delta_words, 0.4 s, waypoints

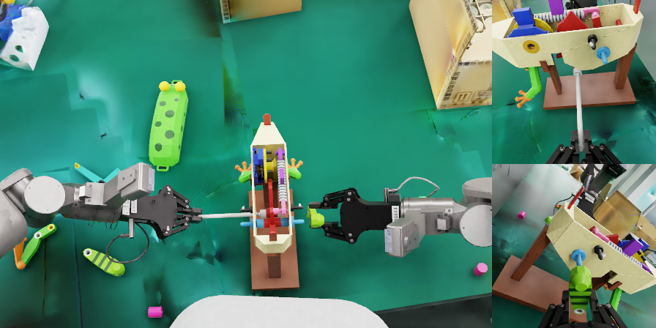R 67 899 389, -97 22 13, -3 -60 80, 25. L -142 917 400, 86 50 7, 3 9 -100, 6. Camera 1010, -5 88 48, 100 6 0

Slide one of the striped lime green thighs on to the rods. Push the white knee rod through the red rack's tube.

R right 0 tipaway 0 close 14 L right 7 tipnear 1 tipright 1 close 6
